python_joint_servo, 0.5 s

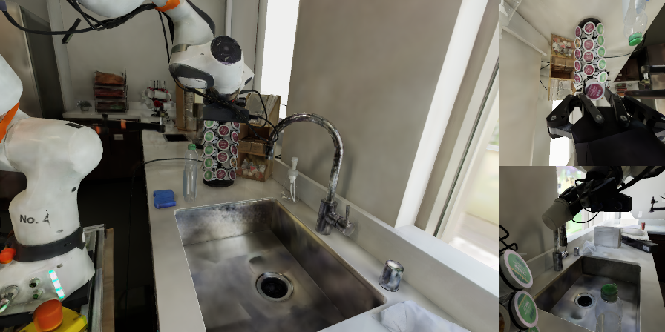R joints 60 -33 -44 -145 52 150 -94, 491 219 354, 33 81 -49, -92 39 2, 49. Camera 155 -610 452, 46 83 -32, 89 -46 7
arm.servo_j([1.046, -0.584, -0.767, -2.531, 0.910, 2.624, -1.633])
arm.gripper.move(0.049)

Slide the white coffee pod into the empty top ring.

arm.servo_j([1.256, -0.541, -0.906, -2.465, 1.065, 2.650, -1.810])
arm.gripper.move(0.010)
